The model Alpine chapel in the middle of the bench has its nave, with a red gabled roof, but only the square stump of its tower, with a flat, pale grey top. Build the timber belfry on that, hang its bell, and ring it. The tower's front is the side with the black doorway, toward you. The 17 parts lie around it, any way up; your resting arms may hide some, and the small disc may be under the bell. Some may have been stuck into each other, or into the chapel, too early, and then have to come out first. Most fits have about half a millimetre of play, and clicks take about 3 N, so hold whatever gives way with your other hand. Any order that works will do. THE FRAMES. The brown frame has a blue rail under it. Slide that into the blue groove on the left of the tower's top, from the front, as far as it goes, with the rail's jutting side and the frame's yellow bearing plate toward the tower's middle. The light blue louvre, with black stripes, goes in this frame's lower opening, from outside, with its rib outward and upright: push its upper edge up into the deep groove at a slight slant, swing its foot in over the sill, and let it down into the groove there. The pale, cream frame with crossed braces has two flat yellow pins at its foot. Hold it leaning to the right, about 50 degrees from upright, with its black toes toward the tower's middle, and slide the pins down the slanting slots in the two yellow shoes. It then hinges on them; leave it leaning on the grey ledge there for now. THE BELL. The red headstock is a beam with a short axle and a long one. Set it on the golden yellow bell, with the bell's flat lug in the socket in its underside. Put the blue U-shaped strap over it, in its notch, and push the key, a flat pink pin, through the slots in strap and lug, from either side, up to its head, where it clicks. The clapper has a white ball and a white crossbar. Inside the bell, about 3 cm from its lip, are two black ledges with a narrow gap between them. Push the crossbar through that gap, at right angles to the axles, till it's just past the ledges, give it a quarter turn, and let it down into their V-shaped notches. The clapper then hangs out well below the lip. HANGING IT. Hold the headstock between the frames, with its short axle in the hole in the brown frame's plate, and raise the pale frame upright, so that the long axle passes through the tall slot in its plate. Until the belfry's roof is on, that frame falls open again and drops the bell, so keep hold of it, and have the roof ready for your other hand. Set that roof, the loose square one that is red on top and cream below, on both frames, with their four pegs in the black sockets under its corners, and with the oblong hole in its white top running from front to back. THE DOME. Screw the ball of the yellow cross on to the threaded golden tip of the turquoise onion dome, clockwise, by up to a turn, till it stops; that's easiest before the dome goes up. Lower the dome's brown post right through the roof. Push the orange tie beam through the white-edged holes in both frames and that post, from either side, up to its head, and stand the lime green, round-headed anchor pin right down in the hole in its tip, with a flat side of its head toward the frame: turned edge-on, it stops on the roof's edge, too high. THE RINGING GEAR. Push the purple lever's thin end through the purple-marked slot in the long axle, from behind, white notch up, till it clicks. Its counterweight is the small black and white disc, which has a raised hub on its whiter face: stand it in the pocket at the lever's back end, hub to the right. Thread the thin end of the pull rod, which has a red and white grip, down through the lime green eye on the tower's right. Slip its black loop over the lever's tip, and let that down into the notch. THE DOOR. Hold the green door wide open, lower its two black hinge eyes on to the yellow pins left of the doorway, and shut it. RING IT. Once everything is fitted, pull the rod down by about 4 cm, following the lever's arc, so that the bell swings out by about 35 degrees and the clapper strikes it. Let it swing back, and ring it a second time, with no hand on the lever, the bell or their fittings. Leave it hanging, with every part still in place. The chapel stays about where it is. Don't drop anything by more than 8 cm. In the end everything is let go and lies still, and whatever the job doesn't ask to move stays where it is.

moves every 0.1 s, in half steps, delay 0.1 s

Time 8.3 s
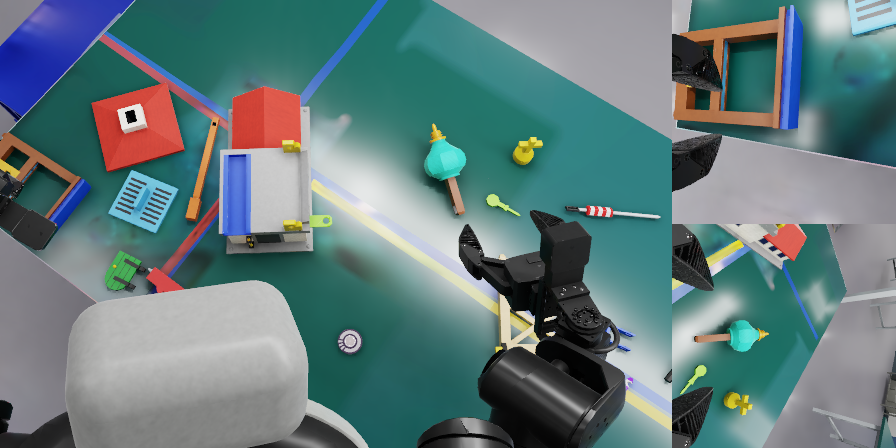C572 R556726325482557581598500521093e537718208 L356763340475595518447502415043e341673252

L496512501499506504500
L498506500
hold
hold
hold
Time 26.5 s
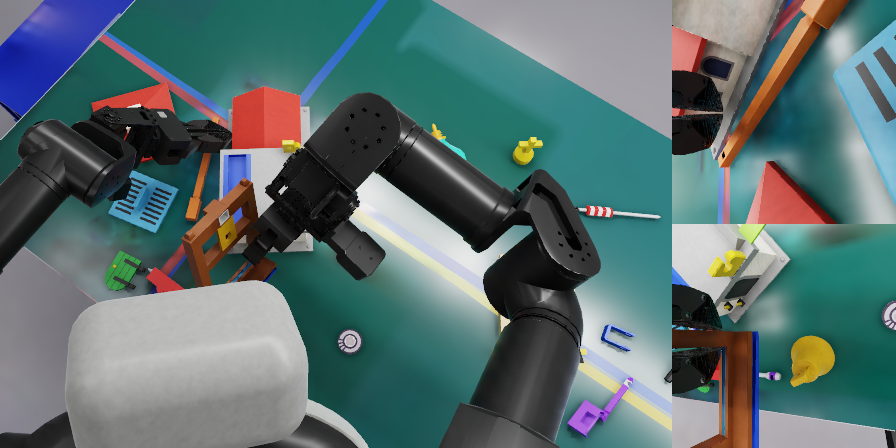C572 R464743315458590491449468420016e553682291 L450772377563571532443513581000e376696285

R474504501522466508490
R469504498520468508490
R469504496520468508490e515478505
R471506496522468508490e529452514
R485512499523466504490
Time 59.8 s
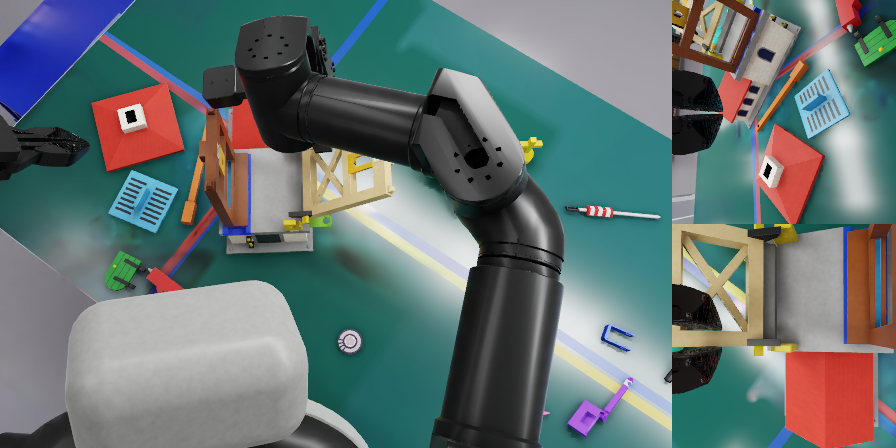C572 R494738360517599501498500600016e534646305 L402730354561573531442514580000e339657258

R500500500
R500500500500500500490
hold
hold
hold
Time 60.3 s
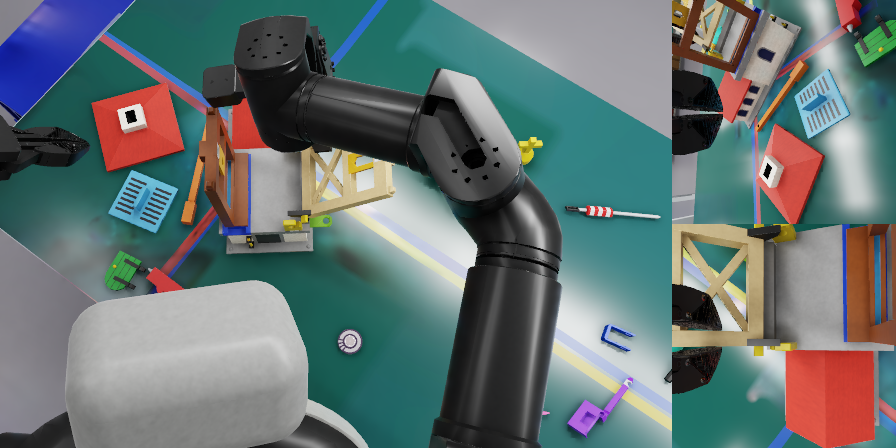C572 R494738360517599501498500600016e534646305 L402730354561573531442514580000e339657258

hold
R499502496
R499502494500498500490
R499502494
R499500496
hold
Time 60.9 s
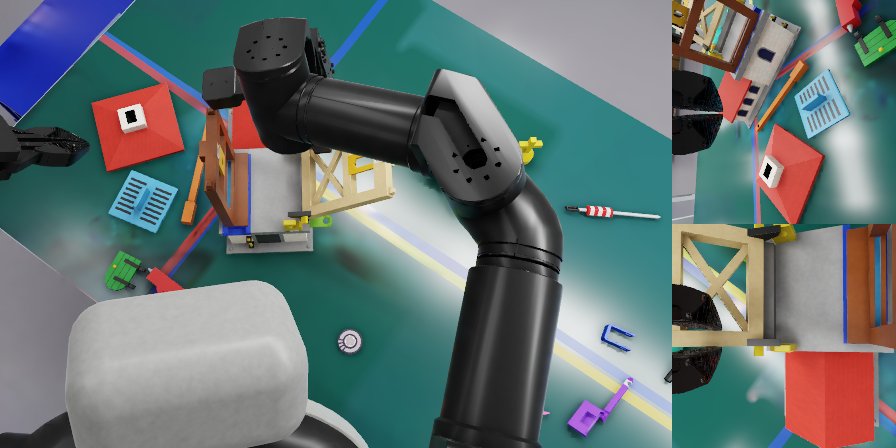C572 R494739360517598501498499600016e534646305 L402730354561573531442514580000e339657258

hold
R497500496
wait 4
R498504500
R494506499
R490508500
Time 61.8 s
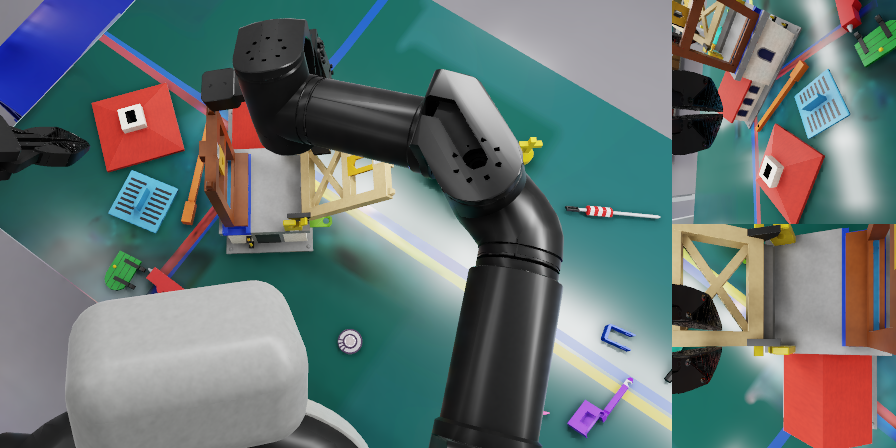C572 R493739359517599501497500600016e533647305 L402730354561573531442514580000e339657258

R490510500
R492508500
R494506499
R494506499
R496506499e500518500
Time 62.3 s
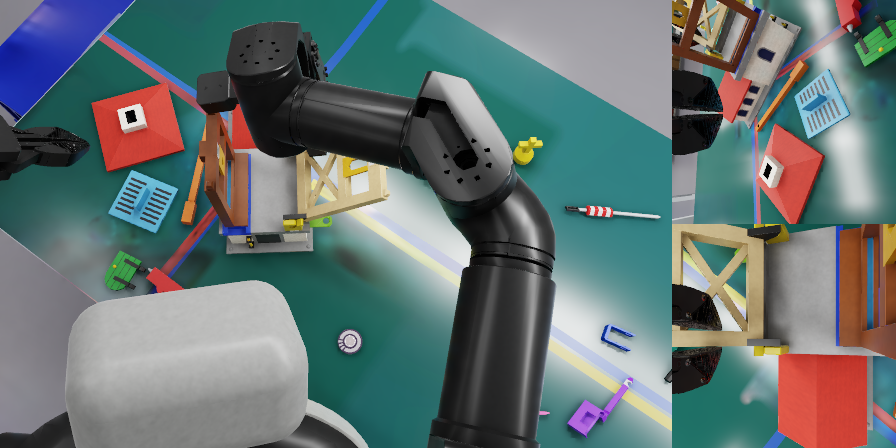C572 R492740359517598501497500600016e532648306 L402730354561573531442514580000e339657258

R496506499e500518500
R494506499
R492506500
R490508500
R490508500
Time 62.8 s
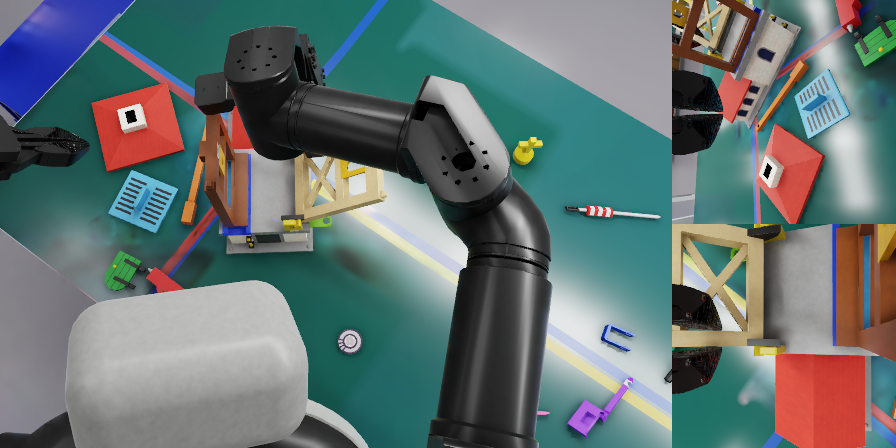C572 R491742359517598501497500600016e531650306 L402730354561573531442514580000e339657258

R490508500
R490508500
R490508500
R492506500e498518498
R494504499e500518498
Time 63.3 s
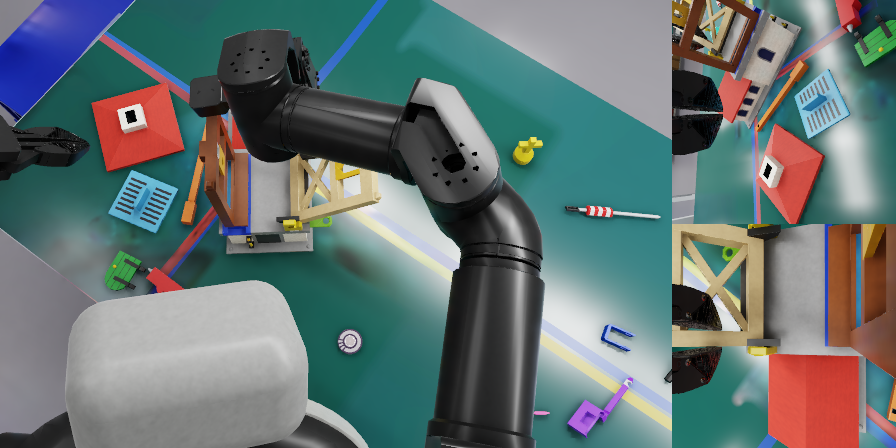C572 R489743359518598501497500600016e530652306 L402730354561573531442514580000e339657258

R496504499
hold
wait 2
R498500500500500500515
R498500500500500500515
R498500500500500500513
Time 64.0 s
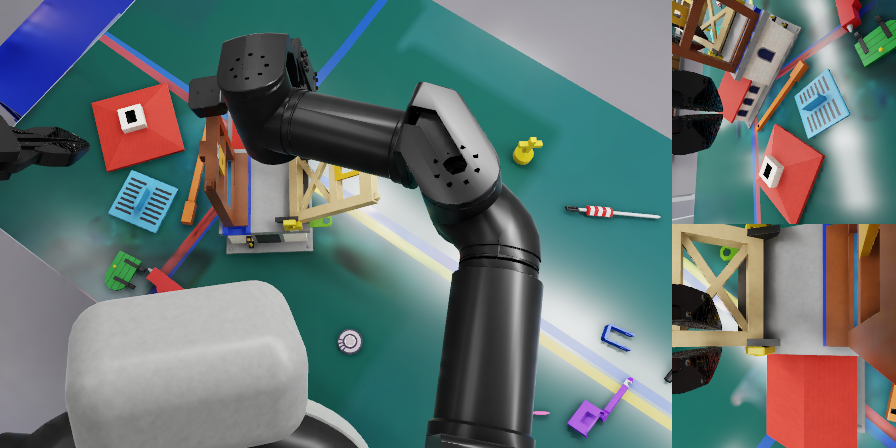C572 R488743359517599501497500600026e530653306 L402730354561573531442514580000e339657258

R502500500500500500506
hold
hold
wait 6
R494472499
R489446496500502502500
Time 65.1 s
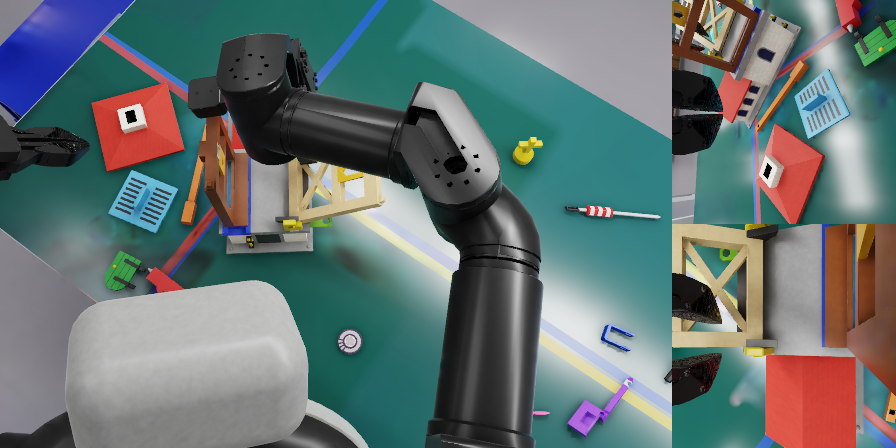C572 R488742358517598500497500600030e531653305 L402730354561573531442514580000e339657258

R476452474504508507520
R467474449505512513520
R460490433504512518515
R473496456502506512506
R473500456502506512500
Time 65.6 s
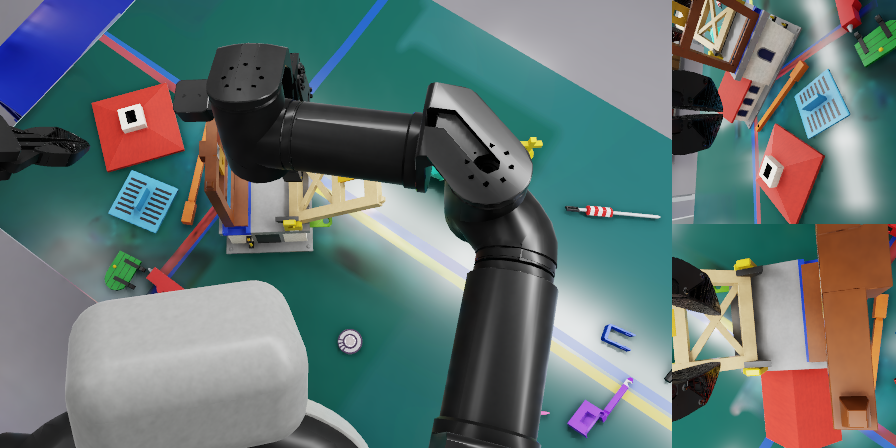C572 R482735349508600503506497600049e535651305 L402730354561573531442514580000e339657258

R471504445503512514500
R461506428501512516500
R475496456504508511500
R472492451505512513500e510474500
R468496441505516515500
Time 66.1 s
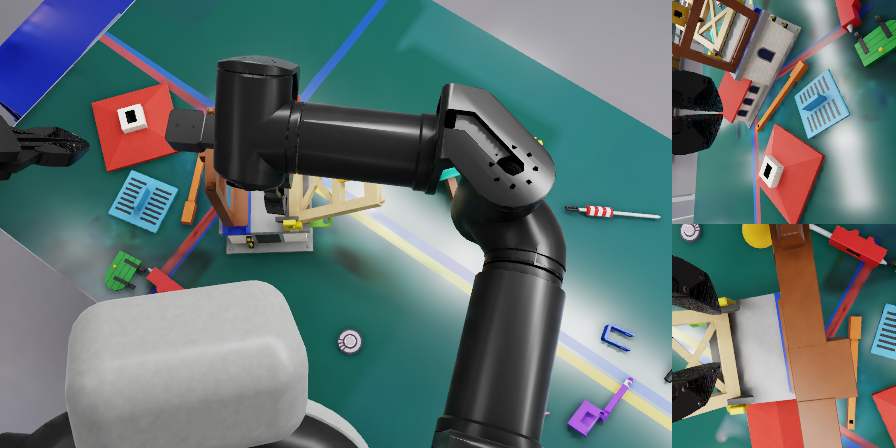C572 R475736335498600506516494599049e538652305 L402730354561573531442514580000e339657258

R465500436506518517500
R476502450502512512500
R473506446500512512500
R466510442503514516500e527490494
R467516435503514516500e533480493
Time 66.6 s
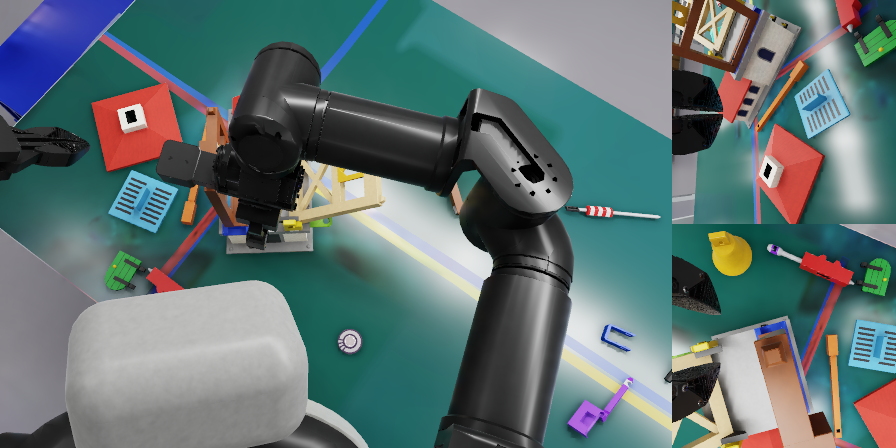C572 R467737323486599510528495596049e542655304 L402730354561573531442514580000e339657258

R494512460503508504500
R484516462503508505500
R467520456505512513500
R462530434501512514500
R479522455500508508500
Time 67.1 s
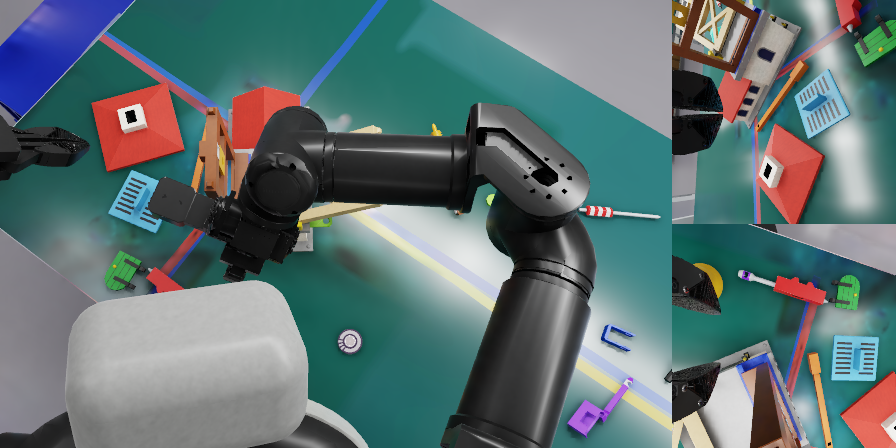C572 R460741312478596516538493592049e547657302 L402730354561573531442514580000e339657258

R474526462502508510500
R463534467505512513500
R457546447501512514500
R472530465500508508500
R470536471502508508500
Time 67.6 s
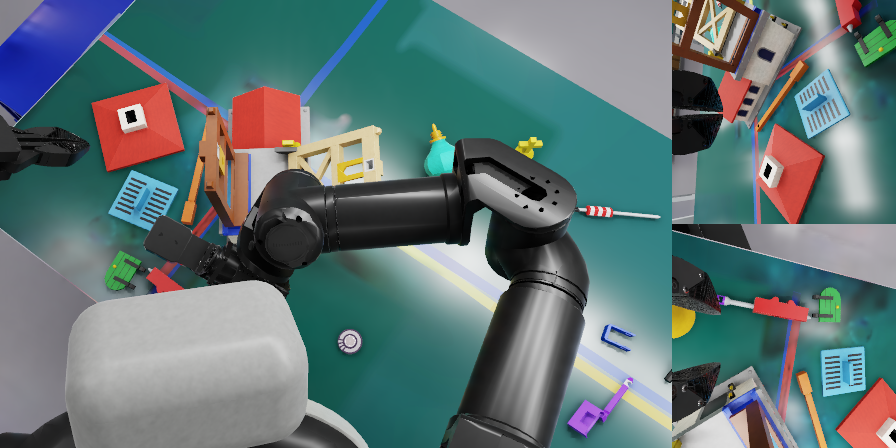C572 R452748303471593520547495588049e548669299 L402730354561573531442514580000e339657258

R458544482505512513500
R456556466501510514500
R473538475500508508500
R476532482499506506500
R476530495501506506500
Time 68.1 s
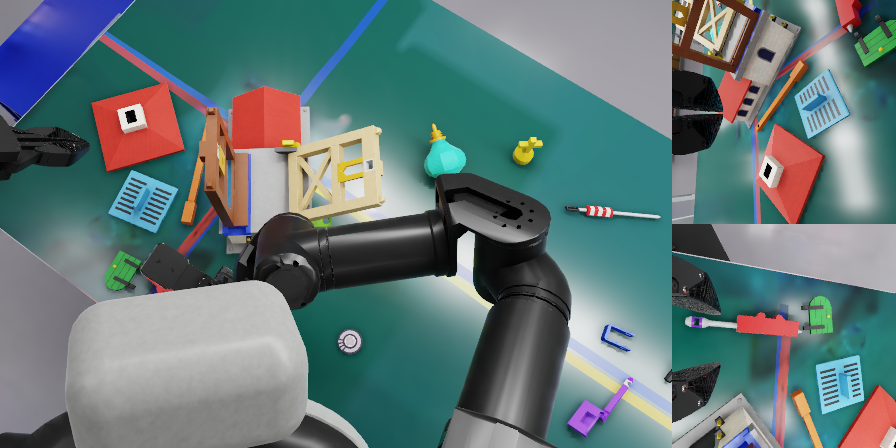C572 R443757301464589527555497584049e546680295 L402730354561573531442514580000e339657258

R480534492501504506500
R482528493501504504500e494534483
R486522493498504502500e495530485
R487516496499504504500
R490512500
